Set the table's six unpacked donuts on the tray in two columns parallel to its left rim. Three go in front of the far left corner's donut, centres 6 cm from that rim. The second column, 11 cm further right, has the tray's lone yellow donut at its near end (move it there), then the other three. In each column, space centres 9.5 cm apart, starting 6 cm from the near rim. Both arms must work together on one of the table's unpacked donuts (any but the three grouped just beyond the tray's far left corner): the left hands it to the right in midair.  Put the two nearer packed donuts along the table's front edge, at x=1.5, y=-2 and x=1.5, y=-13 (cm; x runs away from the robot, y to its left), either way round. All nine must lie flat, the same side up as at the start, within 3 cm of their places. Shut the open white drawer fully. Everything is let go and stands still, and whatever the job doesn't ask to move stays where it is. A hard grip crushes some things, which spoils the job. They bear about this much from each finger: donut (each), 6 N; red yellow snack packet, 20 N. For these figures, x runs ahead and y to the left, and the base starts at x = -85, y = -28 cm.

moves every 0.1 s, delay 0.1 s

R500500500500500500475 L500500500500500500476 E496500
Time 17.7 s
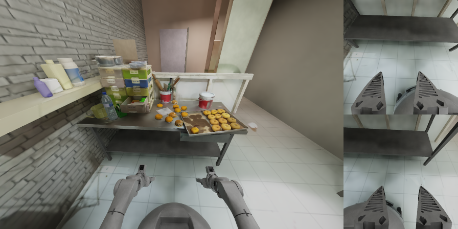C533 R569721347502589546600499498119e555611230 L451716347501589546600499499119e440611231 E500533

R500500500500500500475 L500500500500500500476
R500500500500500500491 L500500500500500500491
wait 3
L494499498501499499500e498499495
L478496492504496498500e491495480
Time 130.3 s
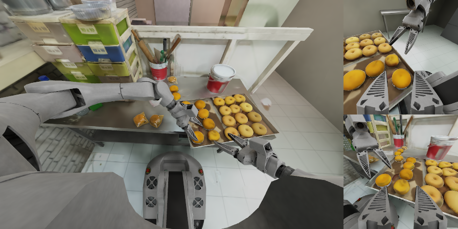C554 R572631304464560571590501544097e589544164 L542628318565573478465503406092e411540306 E500554

L517487602508478498500e514507506
L513481623509472497500e517509507
L502477635508467495500e519511507
L485475637505464495500e520513506
L467480630501462495500e522514505
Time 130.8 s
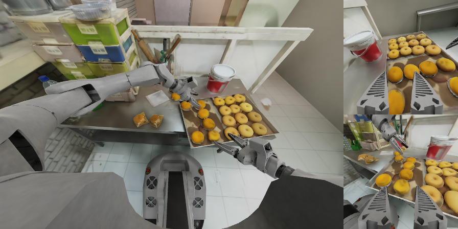C554 R572631304464560571590501544097e589544164 L543614384569567526518519403092e418544308 E500554

L451493613498462495500e522515504
L440509590494464495500e520515502
L437525564490467496500e519515501
L441537540488471497500e518514500
L452541519487477497500e515512499
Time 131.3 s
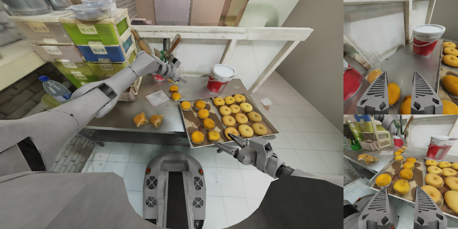C554 R572631304464560571590501544097e589544164 L515615427548566557570509430092e427550309 E500554

L465538505489483498500e511510499
L481527499493491499500e507506499
L495513497497497500500e504503500
L499504499
L499502499
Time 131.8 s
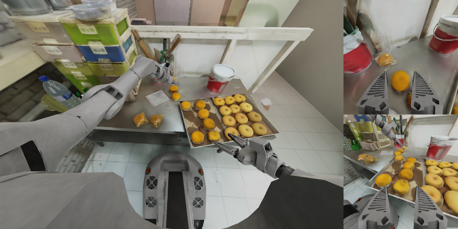C554 R572631304464560571590501544097e588544164 L502627431538573557584500445092e431553309 E500554

L499502499
hold
L499502500
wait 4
L500510501e503501500
L500532501e509505500
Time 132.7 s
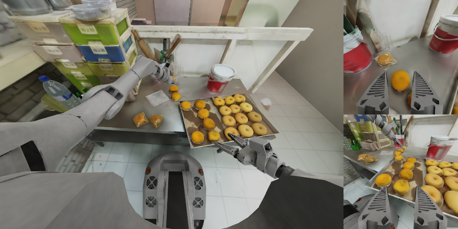C554 R572631304464560571590501544097e588544164 L502629431537573557584500446092e432554309 E500554

L501548500e514509499
L500542498e513508499
L502519498e507504500
L502503500
L502499501
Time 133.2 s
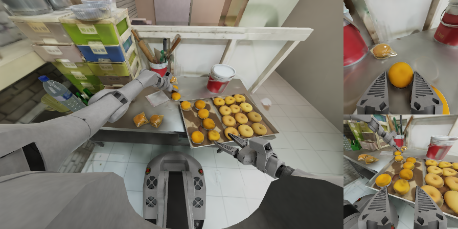C554 R572631304464560571590501544097e588544164 L502644430537573557584500446092e435556309 E500554

hold
hold
hold
L500499501500500500481
L500499500500500500481
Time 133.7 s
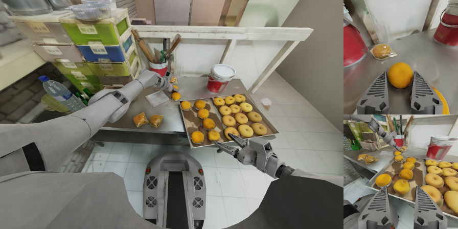C554 R572631304464560571590501544097e588544164 L502644430537573557584500446081e435556309 E500554

L500499500500500500492
hold
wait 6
L506493501501503500500e499498501
L523474501505510499500e495493503
L545453495510520499500e488486504
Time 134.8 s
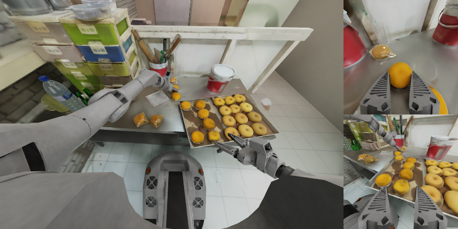C554 R572631304464560571590501544097e588544164 L506641430541572556580501440074e434554309 E500554

L563440480513530499500e482480505
L569443452512538500500e478477504
L565459419508542501500e475475502
L548481391503544504500e474474501
L526497373498543505500e474474499
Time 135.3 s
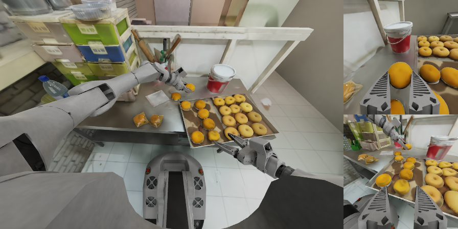C554 R572631304464560571590501544097e589544164 L537623401568566531531512406074e426546311 E500554

L503506369494539505500e475476496
L486508380492533505500e477480495
L480504405493525504500e482485495
L485500443495515502500e489491496
L494498479498506500500e495496499
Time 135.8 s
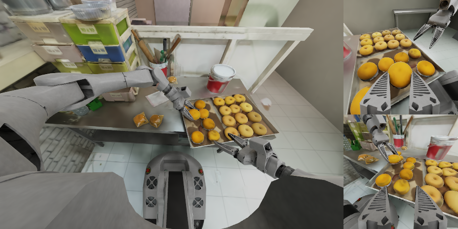C554 R572631304464560571590501544097e589544164 L535628341565573479470499405074e415536309 E500554

L500498496
L502498498
L501498498
L501498498
L502498498
L502498498
L501499499
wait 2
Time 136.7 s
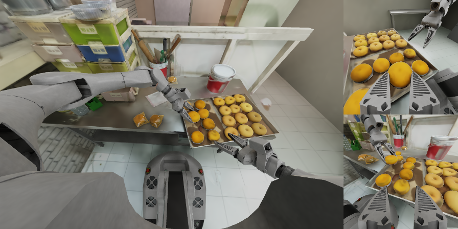C554 R572631304464560571590501544097e589544164 L535627340565573478469499405074e415536309 E500554

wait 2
L503516495500502500500e506507501
L507545483500507500500e519521504
L507552478500508500500e523524504
L505528485500505500500e513514502
L502507497
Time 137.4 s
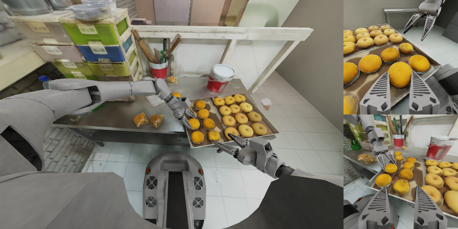C554 R572631304464560571590501544097e589544164 L537641334563573473462499408074e420542310 E500554

hold
L500501502
L500500502
hold
hold
L499500500500500500516
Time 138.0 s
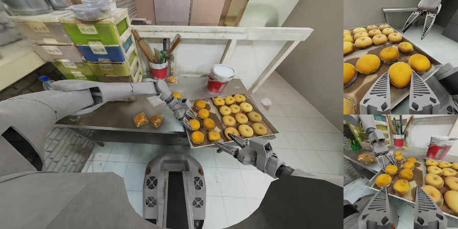C554 R572631304464560571590501544097e589544164 L537642334563573473461499408074e421542310 E500554

L499500500500500500516
L500500500500500500509
hold
hold
hold
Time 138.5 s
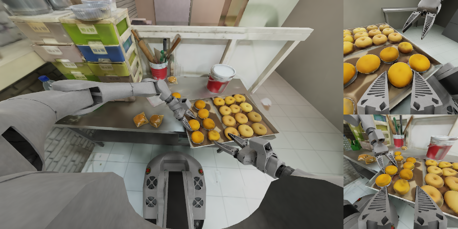C554 R572631304464560571590501544097e589544164 L537642334563573473461499408089e420541310 E500554

L493485504e492492499
L482456508e478475497
L478448509e475470495
L487471507e485482497
L495493503
hold
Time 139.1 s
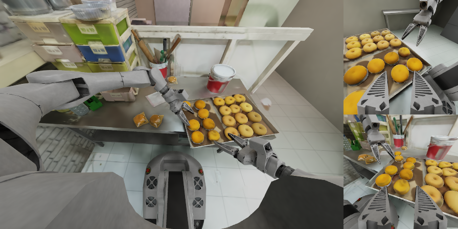C554 R572631304464560571590501544097e589544164 L531627336563573473460500408089e414534309 E500554

hold
hold
L500500518499494501500e503498502
L499501566500479503500e509493506
L489502619501462505500e517487511
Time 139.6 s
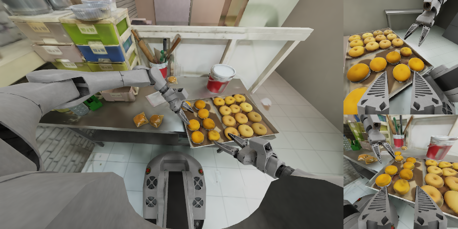C554 R572631304464560571590501544097e589544164 L531628343564573477468498405089e415533310 E500554

L468500645501453508500e523482514
L447499638500453510500e525481513
L442496607499460509500e522483511
L457496563499475506500e515488507
L482497524500490503500e507494503
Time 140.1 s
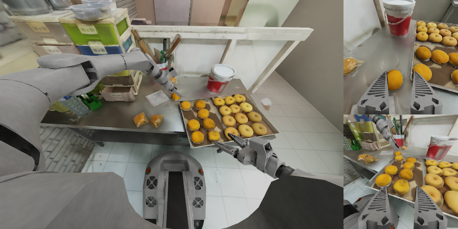C554 R572631304464560571590501544097e589544164 L508628405551582524543499410089e424526315 E500554

L497498506
hold
hold
hold
L500517501e507509502
L500549502e518526503
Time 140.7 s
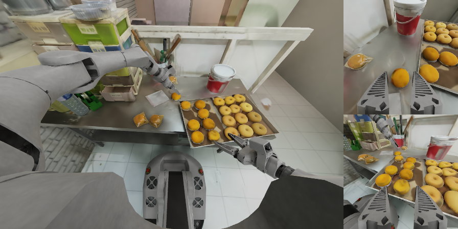C554 R572631304464560571590501544097e589544164 L508628407550583525546500411089e426525315 E500554

L500558499e521531502
L502534495e512518500
L502509498
hold
hold
